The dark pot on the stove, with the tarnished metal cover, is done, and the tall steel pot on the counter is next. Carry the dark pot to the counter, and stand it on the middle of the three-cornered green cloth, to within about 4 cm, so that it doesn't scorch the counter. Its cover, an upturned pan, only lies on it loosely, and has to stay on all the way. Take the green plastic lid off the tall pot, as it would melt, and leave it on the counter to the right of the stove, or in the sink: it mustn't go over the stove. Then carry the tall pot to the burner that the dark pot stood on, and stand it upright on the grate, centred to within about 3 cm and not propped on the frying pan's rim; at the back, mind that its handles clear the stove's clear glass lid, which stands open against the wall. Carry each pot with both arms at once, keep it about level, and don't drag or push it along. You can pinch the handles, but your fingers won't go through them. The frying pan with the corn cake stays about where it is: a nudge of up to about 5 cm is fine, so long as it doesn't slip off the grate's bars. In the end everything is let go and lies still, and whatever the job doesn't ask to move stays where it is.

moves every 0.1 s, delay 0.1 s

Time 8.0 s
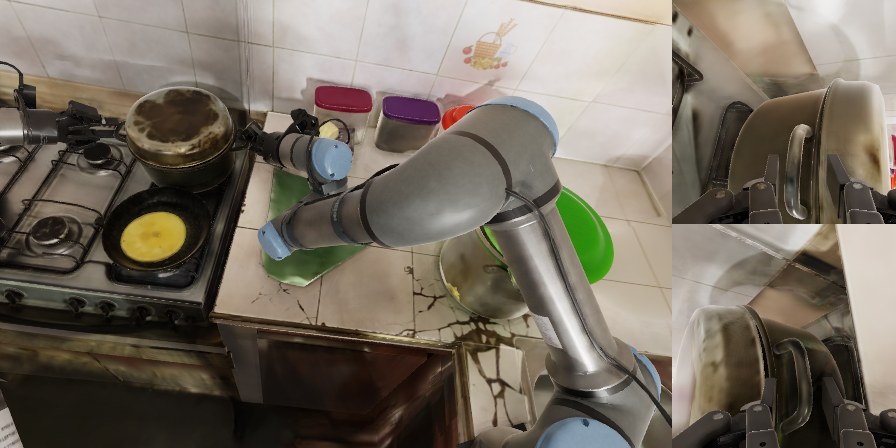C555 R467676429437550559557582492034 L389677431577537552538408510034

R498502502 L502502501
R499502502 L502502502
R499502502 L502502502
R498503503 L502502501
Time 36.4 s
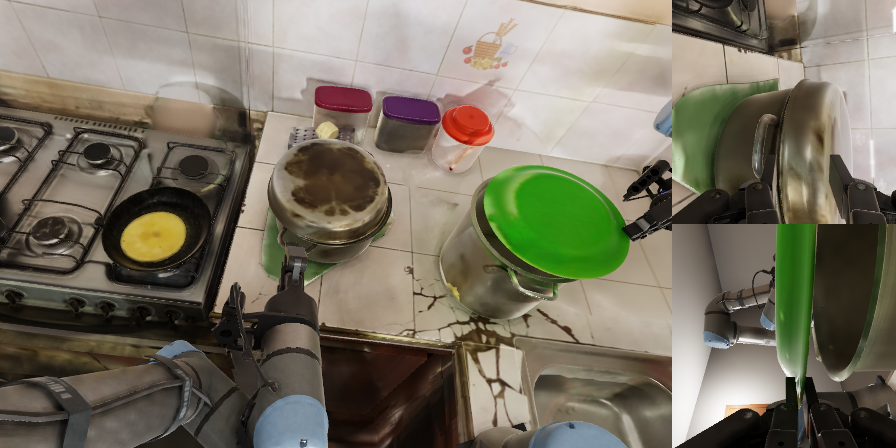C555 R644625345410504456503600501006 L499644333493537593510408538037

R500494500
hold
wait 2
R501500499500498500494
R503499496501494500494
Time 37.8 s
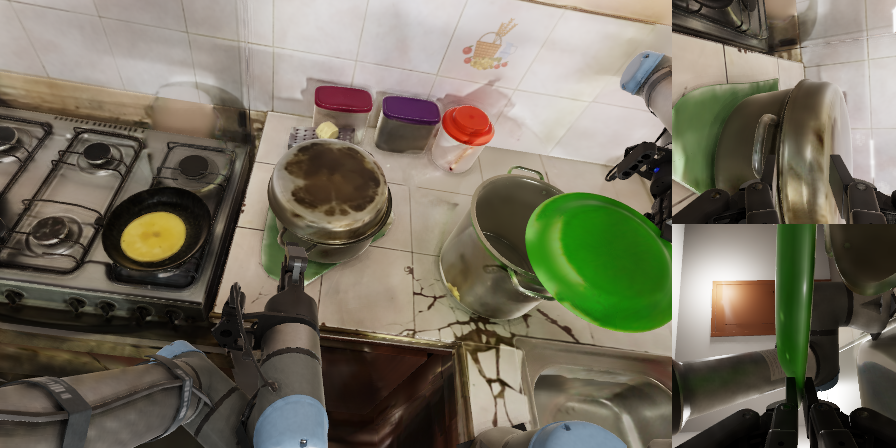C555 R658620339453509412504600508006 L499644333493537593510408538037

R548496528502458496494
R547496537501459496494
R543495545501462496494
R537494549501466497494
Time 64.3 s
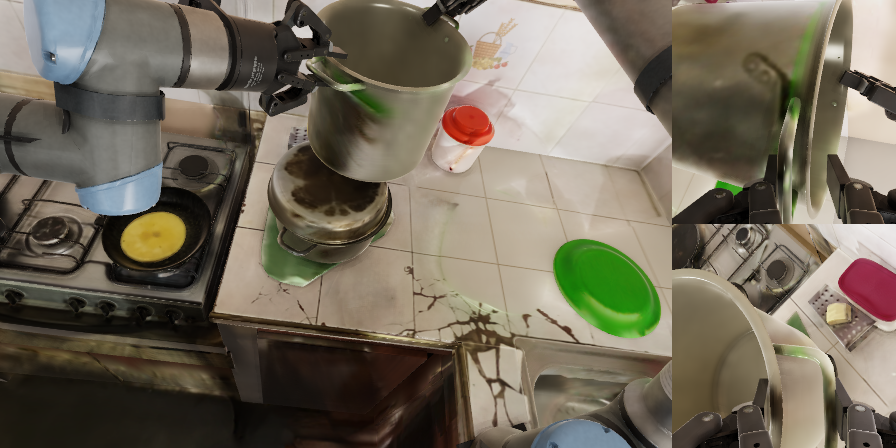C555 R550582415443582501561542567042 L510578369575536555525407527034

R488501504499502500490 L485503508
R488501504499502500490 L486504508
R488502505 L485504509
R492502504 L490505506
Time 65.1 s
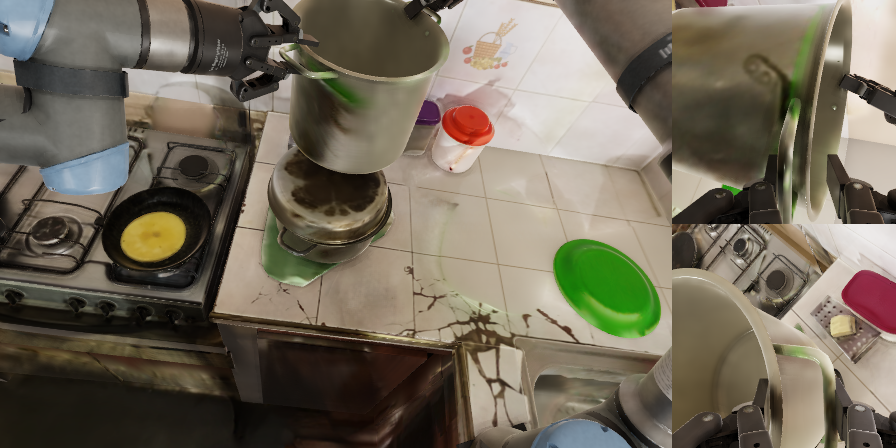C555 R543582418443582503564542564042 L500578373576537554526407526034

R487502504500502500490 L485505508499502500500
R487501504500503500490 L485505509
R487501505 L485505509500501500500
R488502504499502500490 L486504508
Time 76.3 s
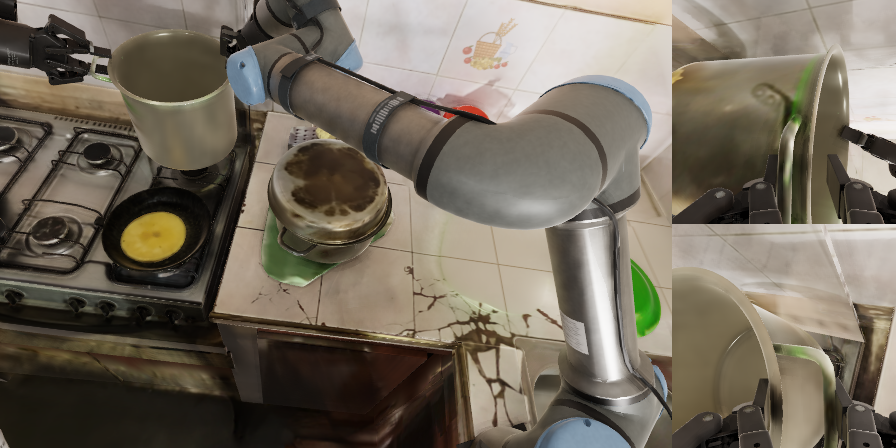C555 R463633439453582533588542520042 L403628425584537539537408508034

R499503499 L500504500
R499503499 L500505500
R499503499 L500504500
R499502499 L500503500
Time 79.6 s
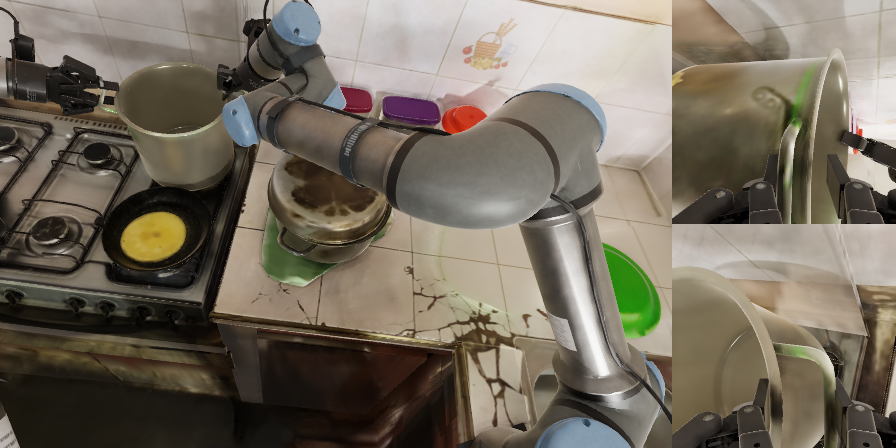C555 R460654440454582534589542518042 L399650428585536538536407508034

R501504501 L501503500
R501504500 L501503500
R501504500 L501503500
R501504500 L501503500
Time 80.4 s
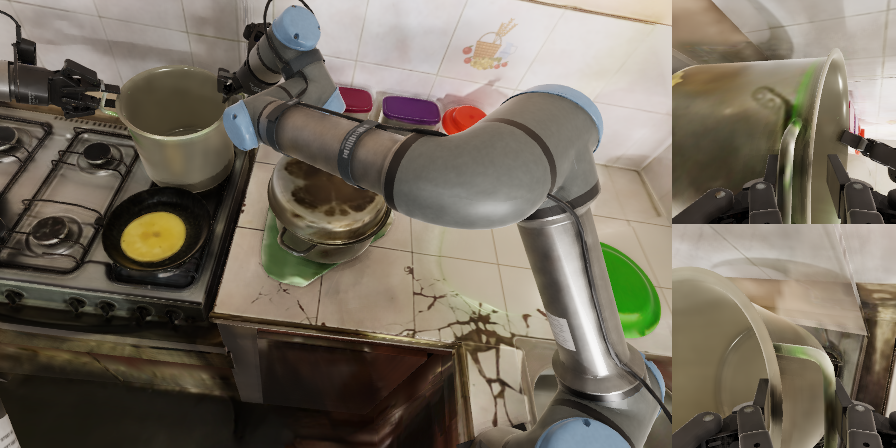C555 R460656440454582534589542518042 L399652428585536538536407508034

R501503500 L501502500
R501502500
R502502500
R502502500
R502502500
R502502500
R502502500
R502502500
R502502500
R502502500
R501502500
R501502500
R502502500
R502502500499501500528 L500500500500501500522
R502502501499501500528 L500500500500501500522
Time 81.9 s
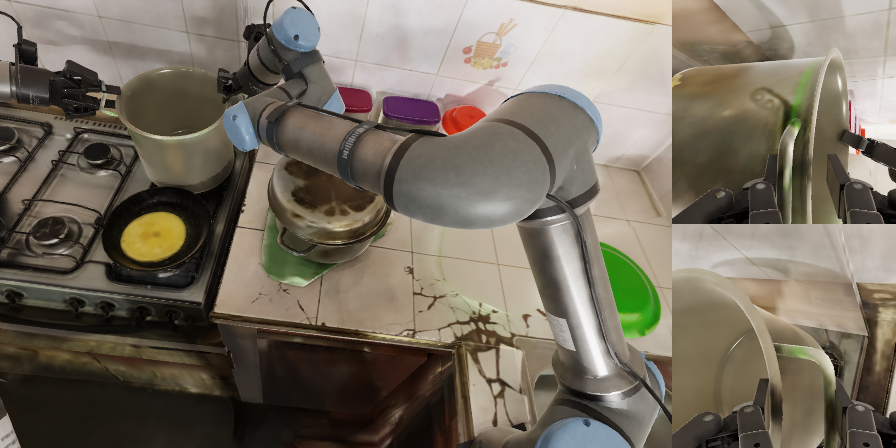C555 R459656440454582534589543518042 L399653428585536538536407508034

R501502501500501499528 L500500500500501500521
R501501501500500499520 L500499500500500500509
R501499501500500500507
hold
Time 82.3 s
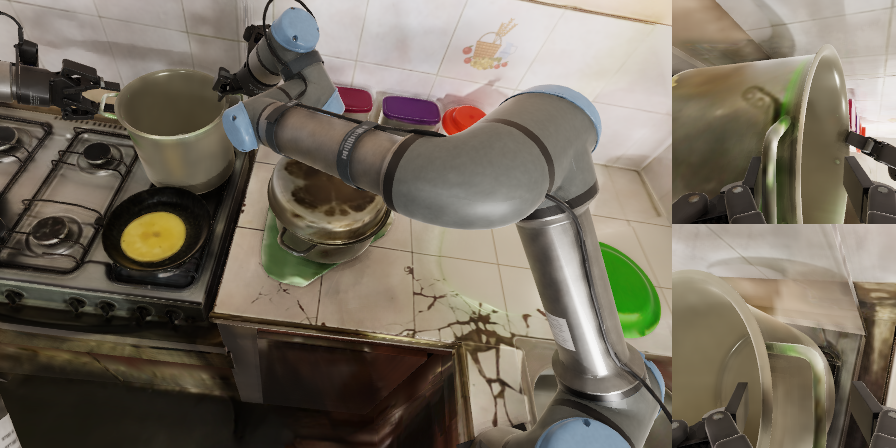C555 R460657440455582534589542517070 L399653428585537537536407508056

hold
hold
hold
hold
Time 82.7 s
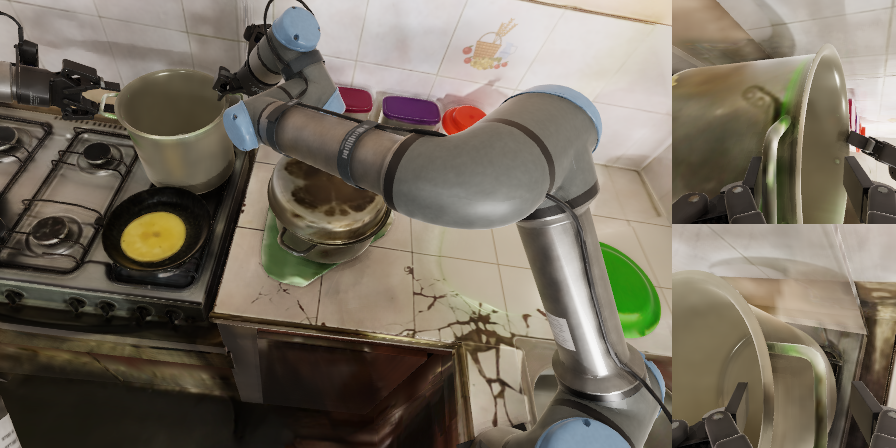C555 R460657440454582534589542517070 L399653428585537537536407508056

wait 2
R503495498 L495497498
R506490496 L490495496
R508486494 L485494494
R508484494 L483494494
R508484494 L484494494
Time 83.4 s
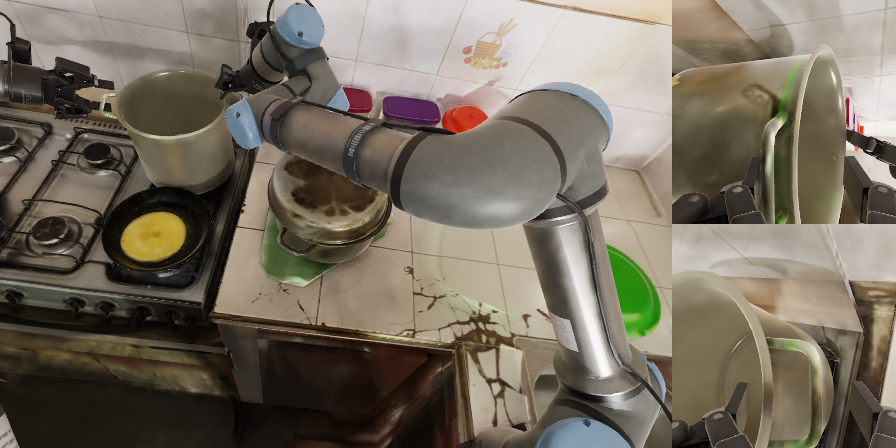C555 R462654438454582534589542517070 L396651427585536537536407507056

R508484494 L484494494
R507484494 L484494493
R507485494 L484494493
R505489496 L489496496
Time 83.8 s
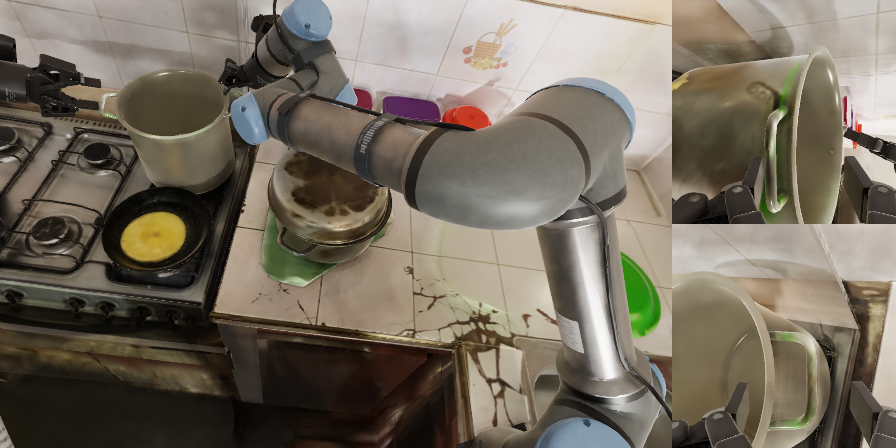C555 R464650437454582534589542517070 L391649425585536537536407507056

R503488498 L492494498
R502486499 L495490499
R502481498 L494488497
R502480498 L494486497
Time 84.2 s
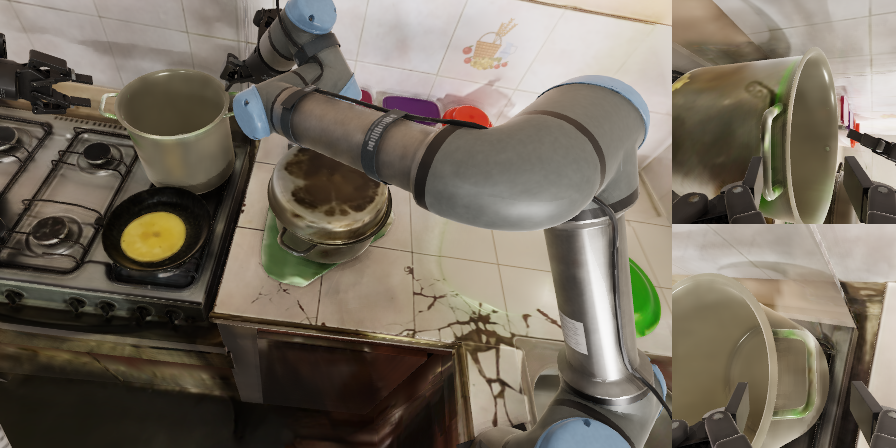C555 R466645435454582533589542517070 L388646424585536537536407507056

R502480498 L493486498
R502480498 L494486498
R502480499 L494486498
R502480499 L494487497
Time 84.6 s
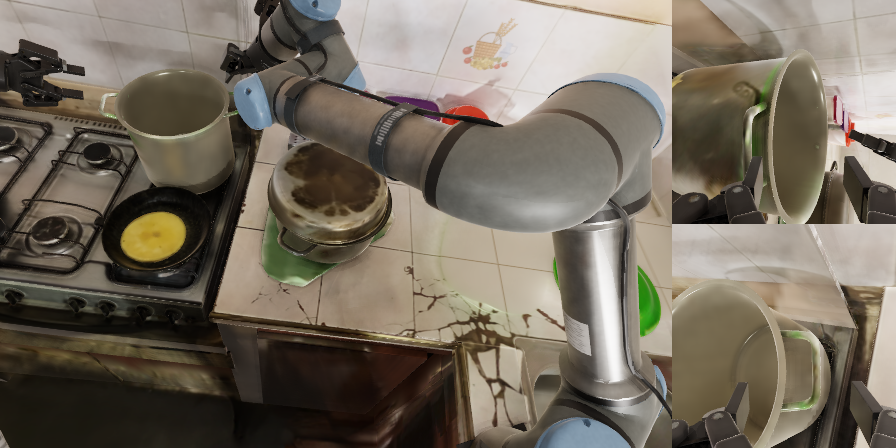C555 R466639435454582533589542517070 L387641423585536537536407507056

R501485499 L495490499
R501491499 L497496499
R500496500
R500497500 L498501499
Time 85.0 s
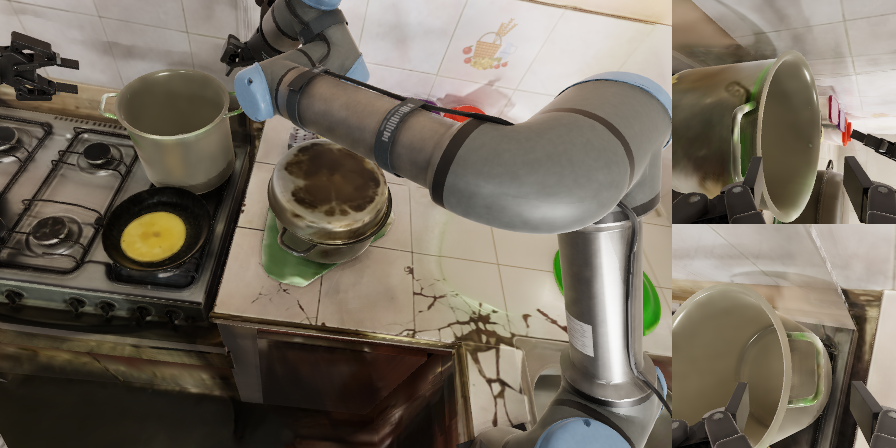C555 R467636434454582533589542517070 L386638423585536537536407507056

R500497500 L498501500
R500497500 L498501499
hold
hold
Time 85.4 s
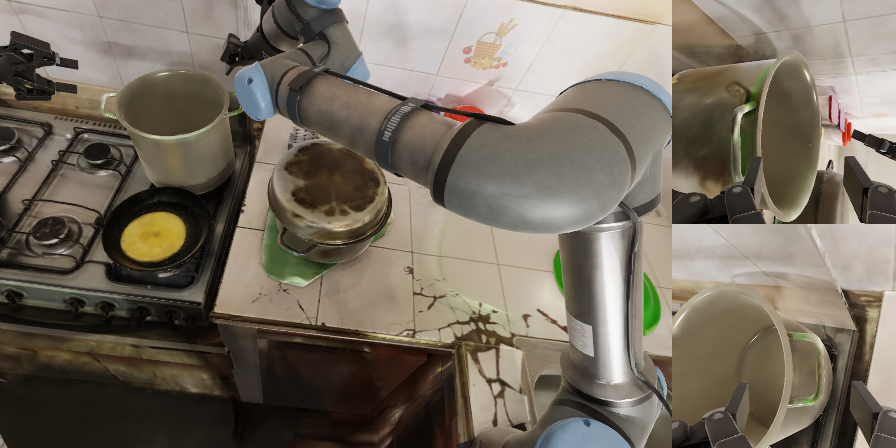C555 R467635434454582534589542517070 L386638423585536537537407507056

hold
hold
hold
hold
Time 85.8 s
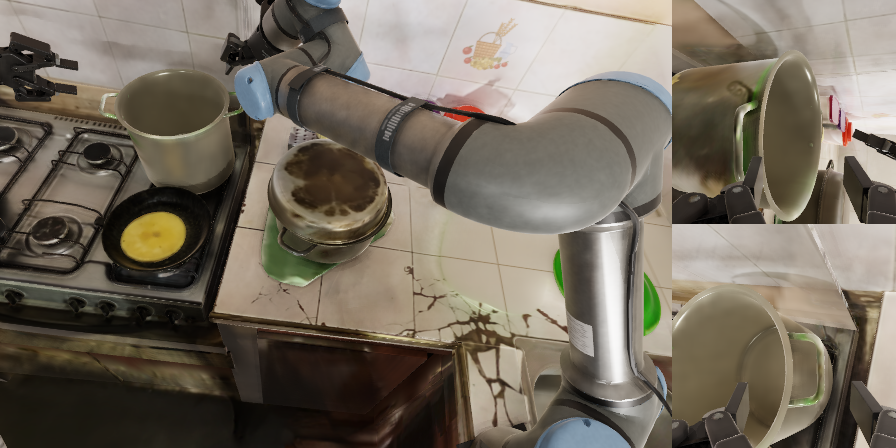C555 R467635434454582534589543517070 L385638422585537537536407508056

hold
hold
hold
hold
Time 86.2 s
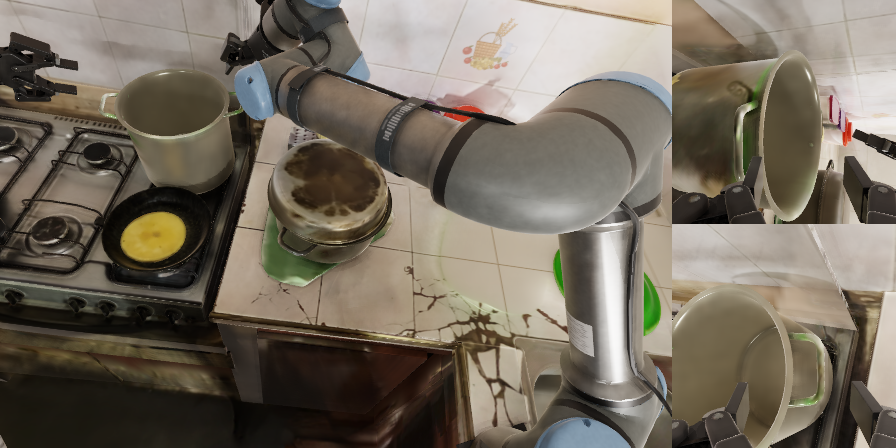C555 R467635434454582534589543517070 L385638422585537537536407507056

hold
hold
hold
hold
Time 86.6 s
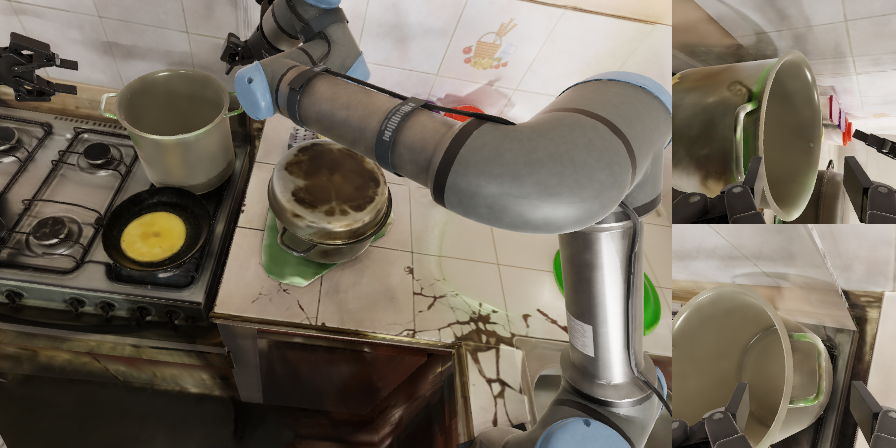C555 R467635434454582534589543517070 L385638422585537537536407507056

done
